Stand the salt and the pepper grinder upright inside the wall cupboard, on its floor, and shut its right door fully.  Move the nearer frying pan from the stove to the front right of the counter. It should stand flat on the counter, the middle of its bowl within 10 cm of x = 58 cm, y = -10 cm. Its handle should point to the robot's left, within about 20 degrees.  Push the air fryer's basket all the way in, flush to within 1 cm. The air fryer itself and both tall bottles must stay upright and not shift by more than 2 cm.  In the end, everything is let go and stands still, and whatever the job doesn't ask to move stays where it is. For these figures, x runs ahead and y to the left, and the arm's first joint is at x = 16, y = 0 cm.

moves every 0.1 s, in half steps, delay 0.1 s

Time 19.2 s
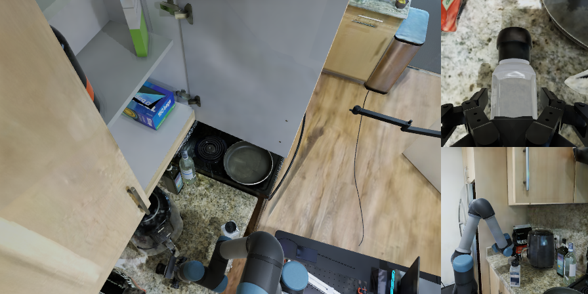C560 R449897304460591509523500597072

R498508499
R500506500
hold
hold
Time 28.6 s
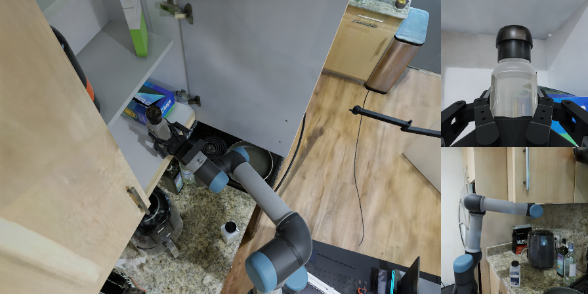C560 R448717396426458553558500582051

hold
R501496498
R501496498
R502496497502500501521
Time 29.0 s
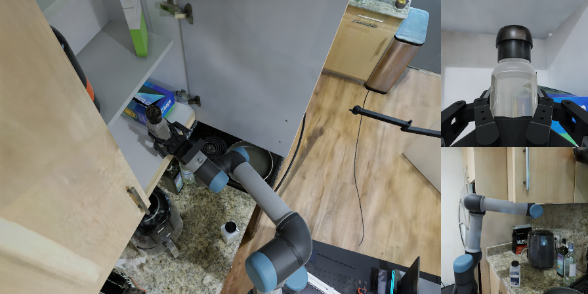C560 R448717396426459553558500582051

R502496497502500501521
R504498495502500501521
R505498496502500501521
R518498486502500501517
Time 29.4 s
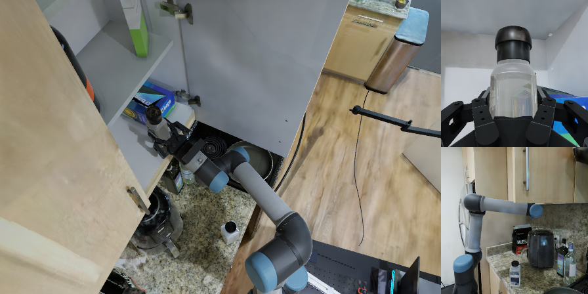C560 R448717396426458553558500582071

R531500478
R569500449
R604500424
R637514399496498495513
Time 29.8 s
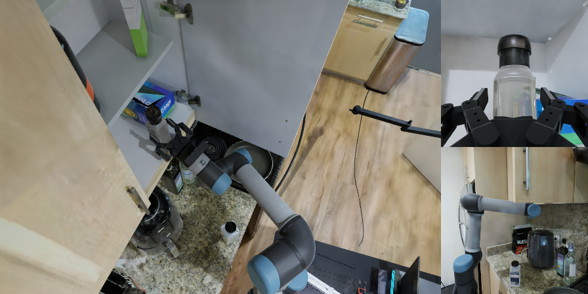C560 R454716392426457552558499582072

R657528384494496488513
R645578390485490470513
R626624403477484454513
R595664423468478438500
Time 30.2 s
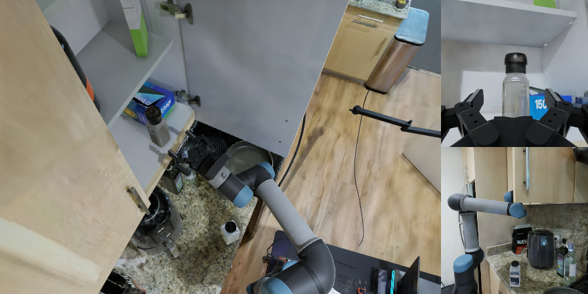C560 R472720378422465552556498583085

R570692440463474429500
R557702452462472426500
R549704459463470429500
R550698465466470434500
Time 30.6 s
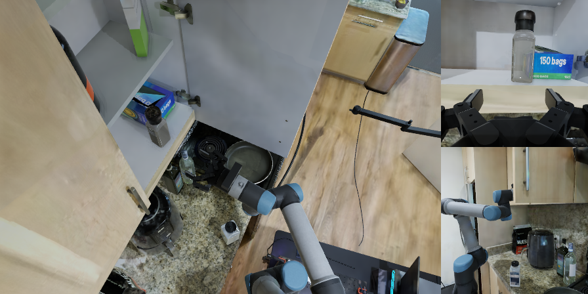C560 R480742371411498546546494589085

R552690469469468441500
R554680472475468450500
R556674476479468458500
R560670479482468463500
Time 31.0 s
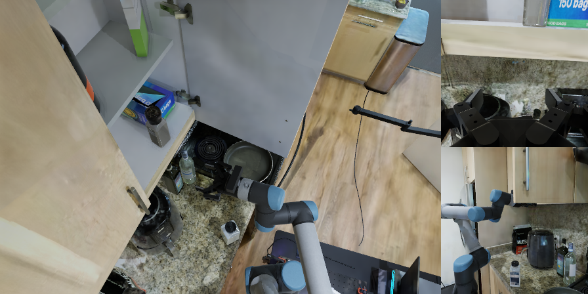C560 R486764368409526533533495594085

R564666479485466470500
R570666481487466473500
R574668482489464475500
R583678483491460479500
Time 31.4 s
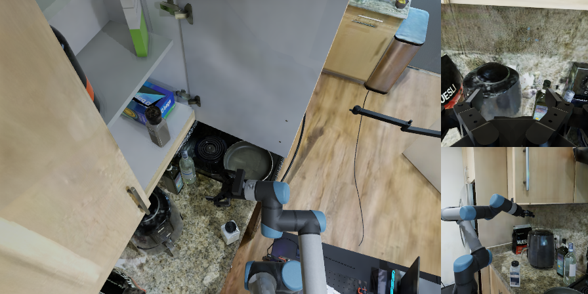C560 R494784366410540519519497598085

R593684483491456481500
R602692485493452485500
R609696485494448488500
R617698485495446494500
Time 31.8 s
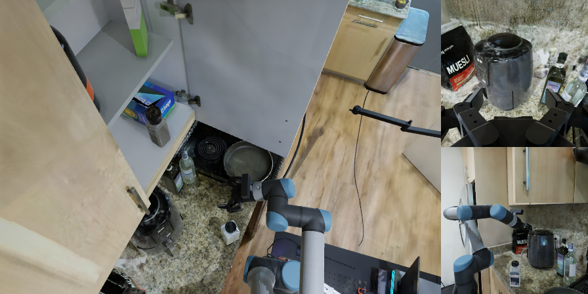C560 R505806365413549502501498600085

R621700486497444498500
R623700487497444500500
R624700488499444502500
R621696489498446503500
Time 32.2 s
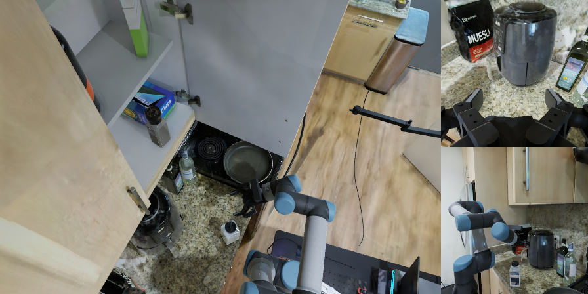C560 R520830364416551481478499598085

R619692489498448503500
R597660491498458503500
R579630493499466502500
R552588493497478500500
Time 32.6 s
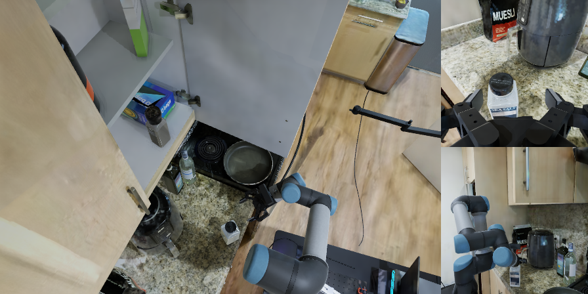C560 R533851363421550465459499591085

R532554496497486500500
R517532497497494500500
R508518499
R504510498
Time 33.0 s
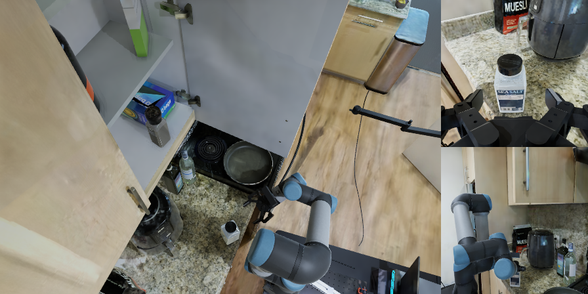C560 R537857363423550460453500588085

R501508498
R501506498
hold
hold
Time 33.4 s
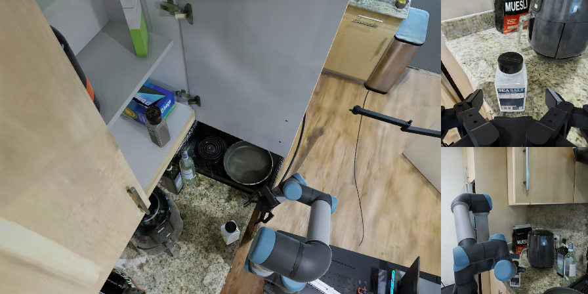C560 R537858363423550460453500589085

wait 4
R489510492
R480522483
R456550466
R435572451501502498500
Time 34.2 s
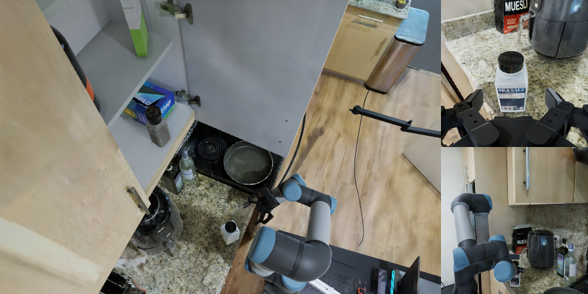C560 R536860361423549460454500589085

R422578444
R414578441
R414568445
R415558451
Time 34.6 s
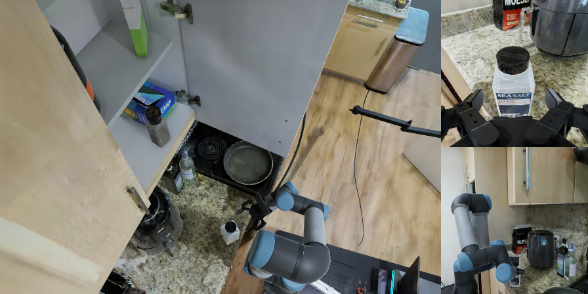C560 R526869355423550460454500589085

R423548457
R431540463
R450528474
R467518484
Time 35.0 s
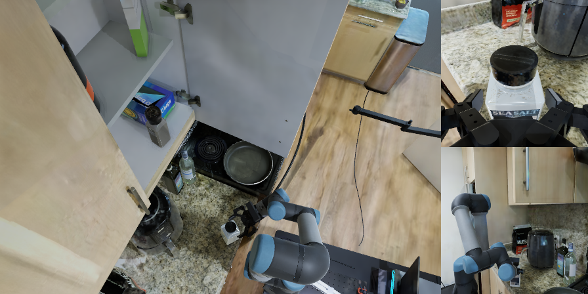C560 R518875350423550461454500589085

R481510489
R489504495
R495502496
hold
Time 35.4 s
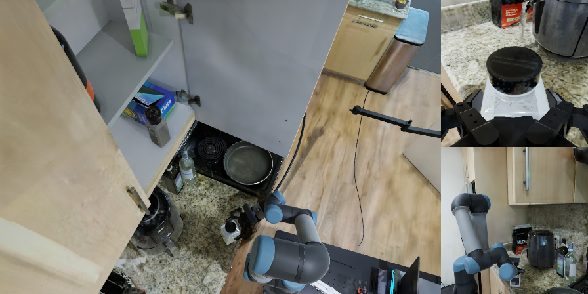C560 R515876349423550461454500589085

hold
hold
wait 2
R500500500500502500460
R502498501500502500460
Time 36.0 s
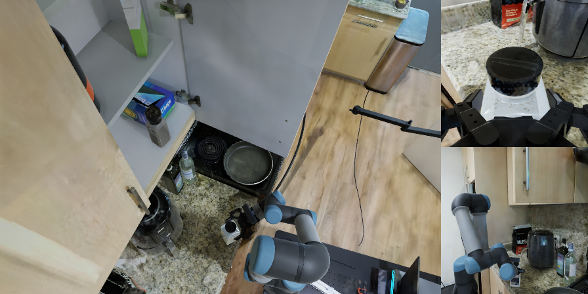C560 R515876349423550461454500589085

R502498501500502500460
hold
R502498501502500501460
R502498501502500501460
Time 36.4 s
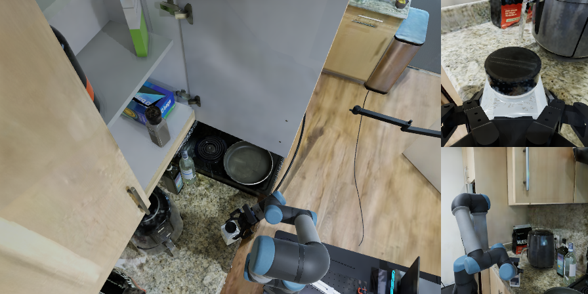C560 R515876349423550461455500589070

R502480501502500501460
R502462501
R494412501500504500490
R488368503500506500490
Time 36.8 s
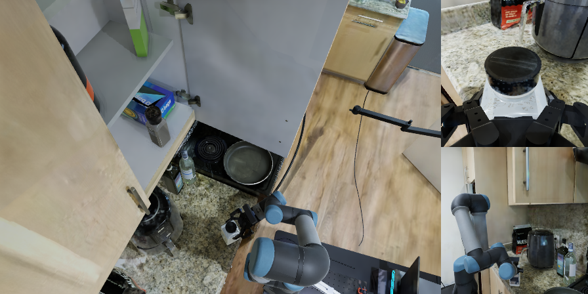C560 R515874349423550461455500589070

R471326506500516500490
R457300508500526500490
R440284508500536500490
R427278509500544500490
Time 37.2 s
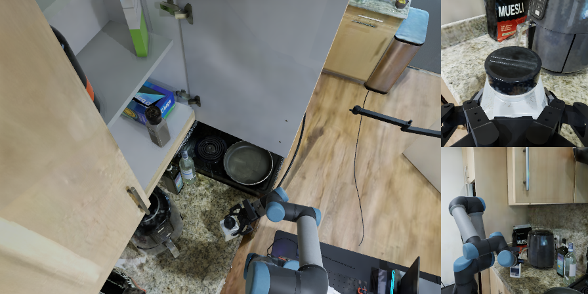C560 R512853350420550467462500593070

R420274509500548500490
R414272510502550501490
R413270509500550503490
R414268507500550503490
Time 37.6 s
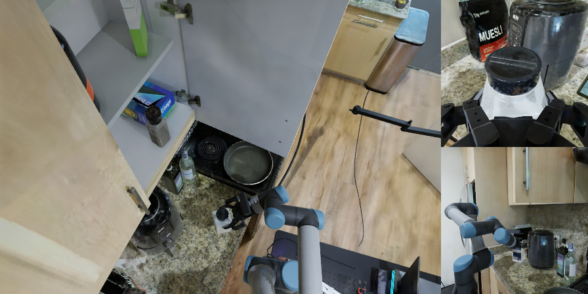C560 R502827352415551484482500598070

R417266507500546503490
R418264505500542503490
R420262504500538503490
R422260506502536504490
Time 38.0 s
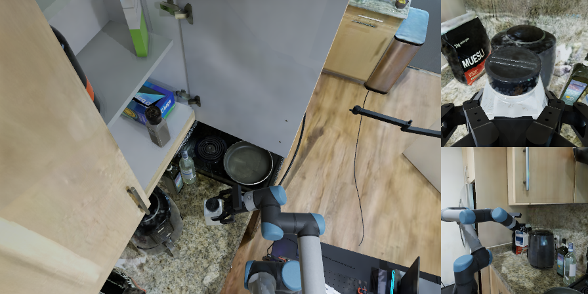C560 R493801353414551501501501600070

R425260505502532504490
R428260507502530504490
R431260507502528504490
R433260508502526501490
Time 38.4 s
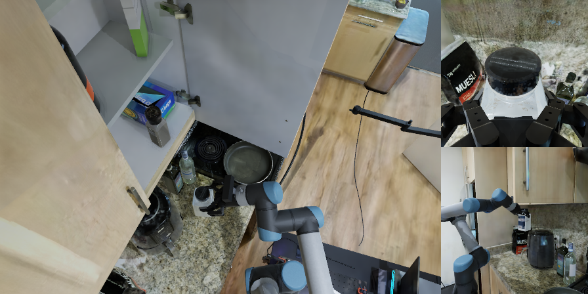C560 R485776354414550511514501599070

R434260509502524501490
R437260509502520501490
R437262509502518501490
R440262508502516501490
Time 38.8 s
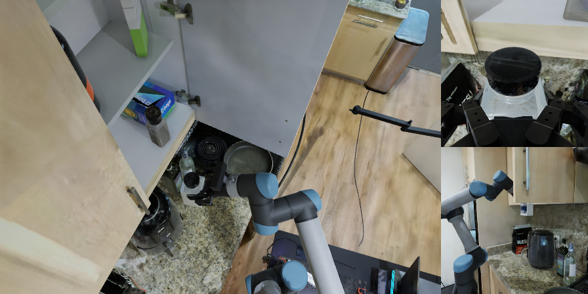C560 R477745355416550521525501597070

R443268508502516501490
R444276506502514501490
R454314506502512501490
R462350505502510501490
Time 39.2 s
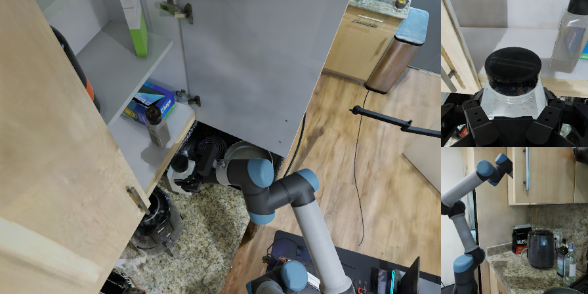C560 R470717357418550526531500595070

R474400501502506501490
R483438500
R490466500
R493480500
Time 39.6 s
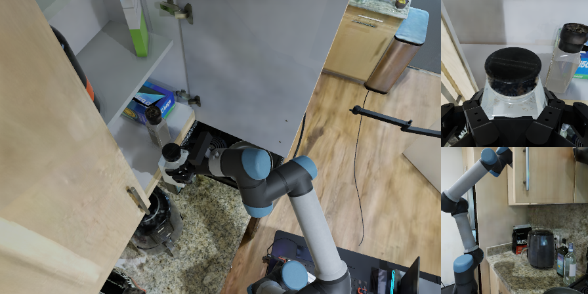C560 R467706357418550529533500594070

R496488499
R497492498
R498494499
hold
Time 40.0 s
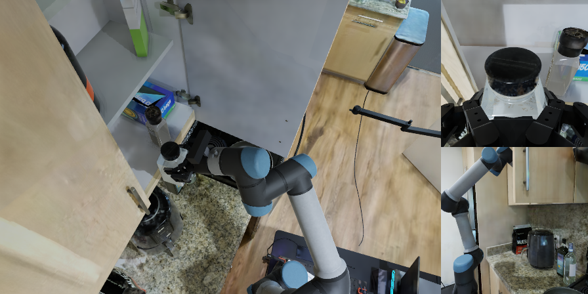C560 R467705357418550529533500594070

hold
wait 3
R484504506
R467504511
R423506526
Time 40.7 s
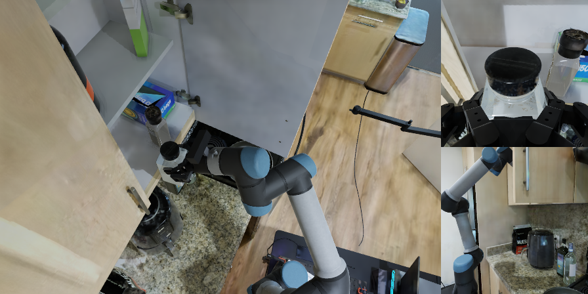C560 R466705357418550529533500594070

R383506539
R342506552
R315508559
R306510560
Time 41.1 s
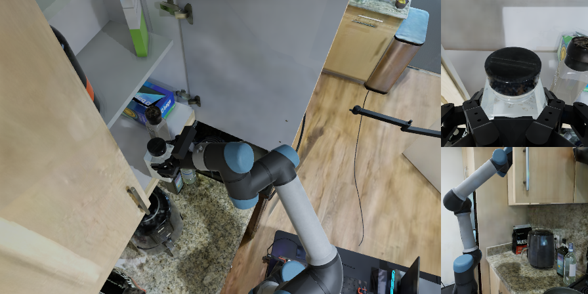C560 R451706362418550529533500594070

R308514559
R350528545
R392540533
R434542519
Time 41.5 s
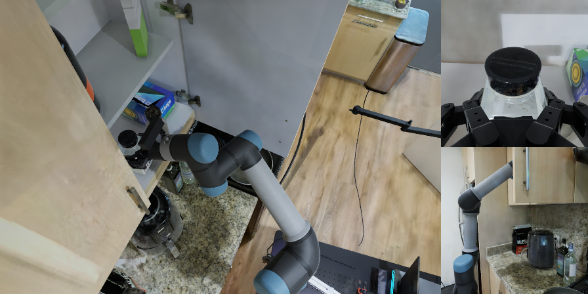C560 R430708369418550529533500594070

R465540512
R481528506
R490520503
R496512502
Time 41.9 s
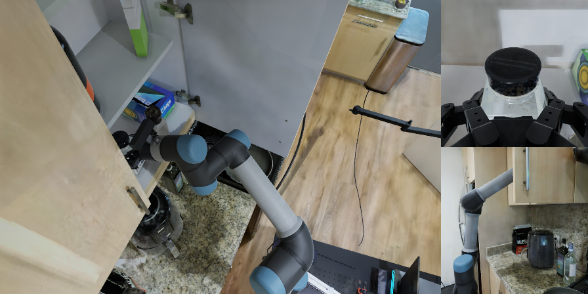C560 R426712370418550529533500594070

R499506502
hold
hold
hold
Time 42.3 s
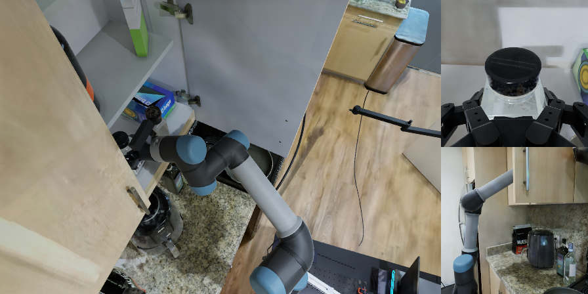C560 R426713370418550529533500594070

R500502500500500500515
R500502500500500500515
R503502500500500500515
R503502500498500499515
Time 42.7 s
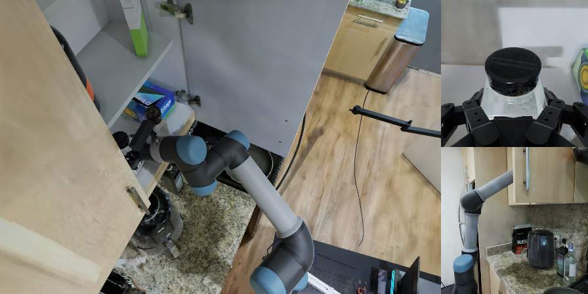C560 R426713370418549529533500594073

R519502494498500499512
R537500487
R581496472
R622494457
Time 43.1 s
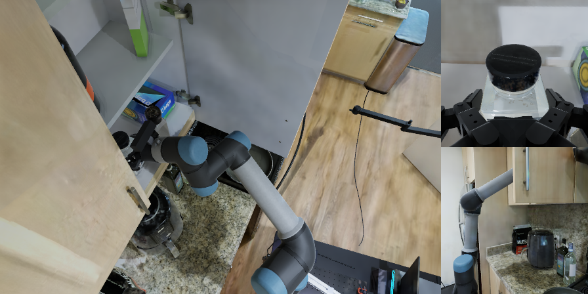C560 R429713369418550529533500594085

R661492443
R688492433
R705500433504502505460
R714510435506504509460
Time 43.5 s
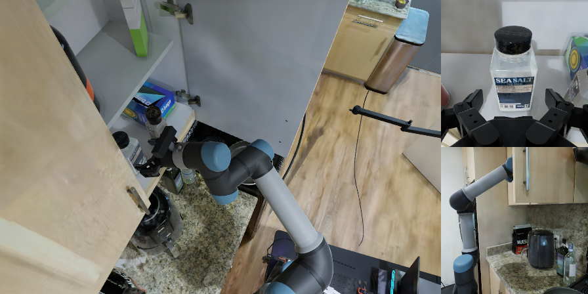C560 R449712363418550529533500594085

R701540457515512520460
R684568480524518532490
R659596506533524543460
R637616525537528551460
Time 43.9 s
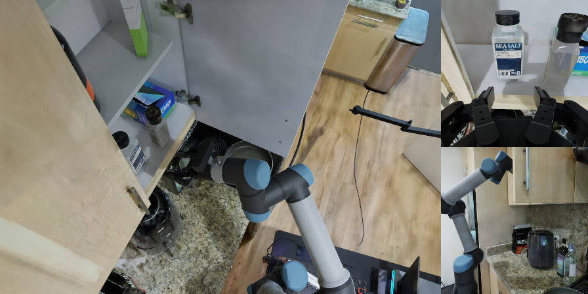C560 R473717358415539536538498592045

R619626536540530554460
R608628541540530554460
R600626540540528554468
R595620539539526552483
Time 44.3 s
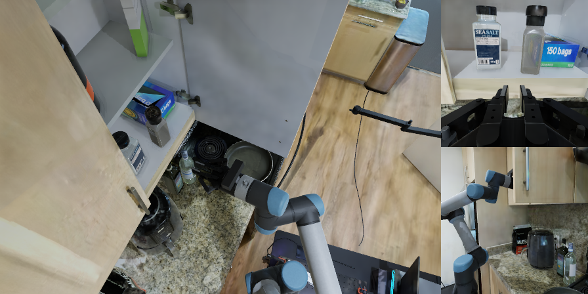C560 R487731364415512551551493586006

R589616537537526548494
R588612536535526547495
R586612535535526547500
R585610536535524547500
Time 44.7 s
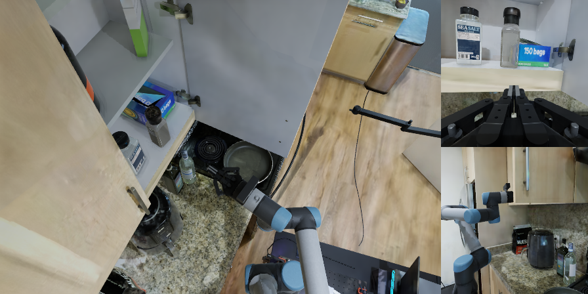C560 R497745369422487561562492578002

R588610539535524547500
R591612541535524550499
R599610551534520552499
R604608560536516553499
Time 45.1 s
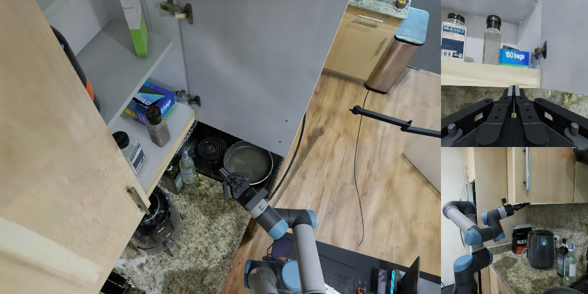C560 R508758374433463564571494570002

R619598585535502554499
R632590607535490554499
R641572633531472549499
R647556652530456544499
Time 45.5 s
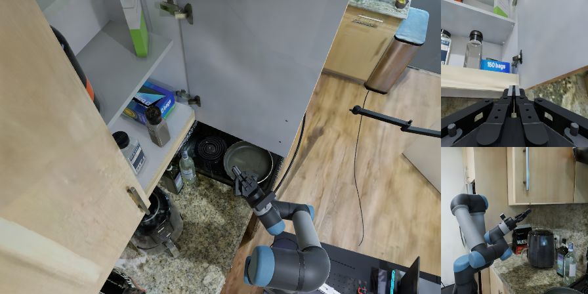C560 R520767382444443559572500569002

R649544666528446540499
R650536675527440534499
R638506661525442530499
R625478644523446526499
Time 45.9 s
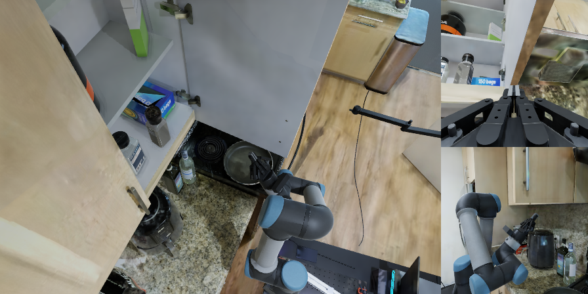C560 R539772404446425537554503584002

R588440600516460519499
R557408561511474513499
R530386527507484507499
R513374507502492504499
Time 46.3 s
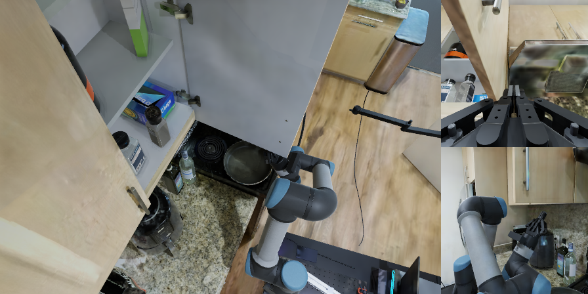C560 R549765415447419524540501592002

R504382495
R499392492
R499422492
R499448494
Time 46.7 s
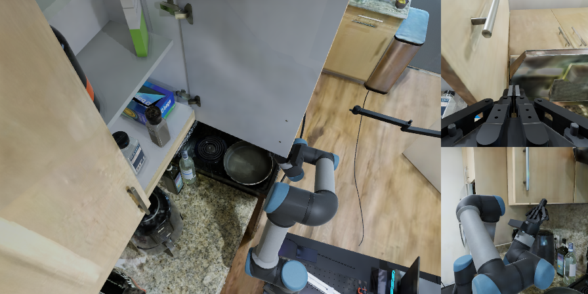C560 R549753415447418523538501592002

R500470497
R501482498
R502490501
R502494501
